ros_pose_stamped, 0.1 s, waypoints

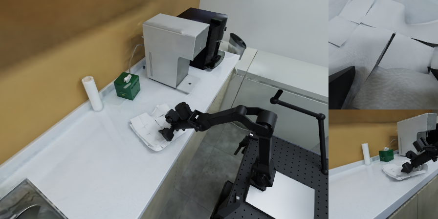R 515 1 23, 79 7 -60, 9 -100 0, 86. Camera 217 469 760, 36 -57 -74, -84 -54 0
pose: {position: {x: 0.5146, y: 0.0012, z: 0.0225}, orientation: {x: -0.894, y: -0.041, z: -0.445, w: 0.021}}
gripper: {position: 0.0860}

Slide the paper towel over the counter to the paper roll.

pose: {position: {x: 0.5163, y: 0.0130, z: 0.0175}, orientation: {x: -0.896, y: -0.047, z: -0.441, w: 0.026}}
